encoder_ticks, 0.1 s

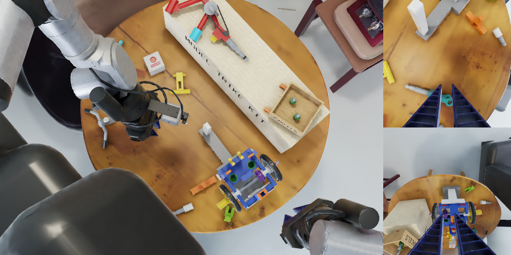R joints -26 -44 30 -102 -54 82 43, 318 -193 218, 1 15 -99, -99 11 1, 21. L joints -60 51 -119 -90 5 8 18, 230 165 89, 9 -42 -90, -83 -53 16, 19. Camera 166 -33 1312, 11 12 -99, 74 -67 0
1754,1543,2386,892,1429,2983,2535,21,1363,2629,690,1021,2107,2140,2250,19

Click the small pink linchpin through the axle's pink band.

1754,1543,2386,892,1429,2983,2535,21,1356,2632,690,1023,2285,2159,2326,19
